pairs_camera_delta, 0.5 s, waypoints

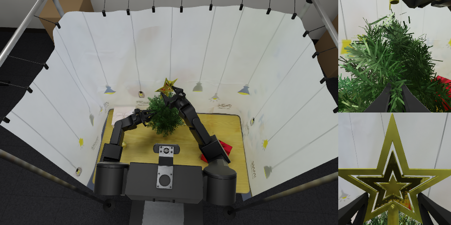R -8 -119 1104, -61 -70 37, 79 -52 32, 69. L -89 -1 1244, 92 -40 4, 37 80 -48, 12. Camera 1380, 0 -51 -86

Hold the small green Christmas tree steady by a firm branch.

R: position x=-4 y=+5 z=+19 rotation rx=+0.2 ry=+0.1 rz=+0.2 grip=-7 | L: position x=+0 y=+0 z=+0 rotation rx=+0.0 ry=+0.1 rz=+0.0 grip=-7
